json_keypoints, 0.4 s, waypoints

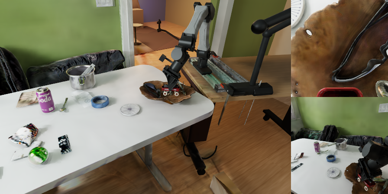R 301 295 79, 54 3 -84, -30 -93 -22, 47. Camera 566 1168 566, -12 -85 -52, -99 14 0
{"arm": {"points": [236.1, 291.5, 179.9, 310.6, 326.2, 86.3, 290.9, 264.4, 71.4]}}

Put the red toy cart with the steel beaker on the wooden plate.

{"arm": {"points": [240.3, 286.6, 160.4, 305.0, 300.8, 59.7, 298.7, 280.9, 55.2]}}
